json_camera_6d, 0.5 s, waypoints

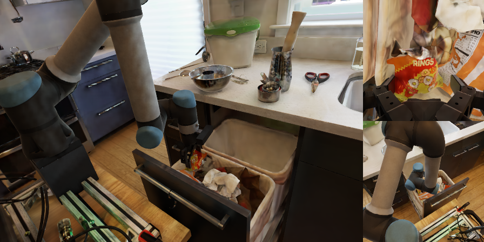R 51 159 876, 15 83 53, -49 53 -69, 85. Camera 382, -13 -85 -51
{"arm": {"position": [0.051, 0.159, 0.876], "rotation": [0.856, 0.159, -0.492, -0.495, 0.528, -0.690], "gripper": 0.085}}

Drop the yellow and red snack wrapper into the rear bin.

{"arm": {"position": [0.055, 0.176, 0.886], "rotation": [0.855, 0.159, -0.494, -0.497, 0.529, -0.688], "gripper": 0.085}}
